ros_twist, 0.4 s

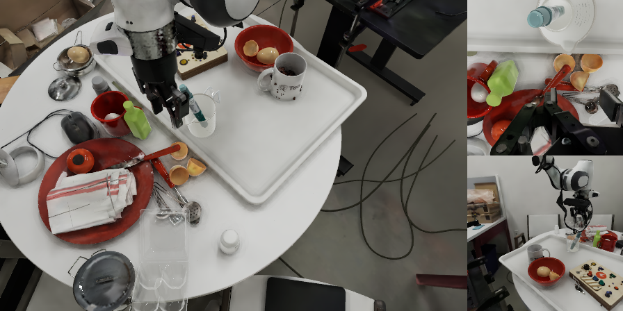R 780 34 155, 12 13 -98, -10 99 12, 58. Camera 920 393 684, -31 -34 -89, -75 66 0

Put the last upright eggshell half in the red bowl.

twist: {linear: {x: -0.048, y: 0.003, z: -0.059}, angular: {x: 0.01, y: -0.01, z: 0.07}}
gripper: {position: 0.057}
